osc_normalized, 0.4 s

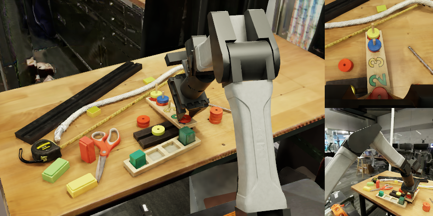R 511 -71 48, 59 8 -80, 9 -100 -4, 33. Camera -289 263 669, 78 -26 -57, -32 -95 0

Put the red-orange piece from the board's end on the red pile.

[0.032, -0.018, 0.297, -0.033, -0.117, -0.018, 0.25]
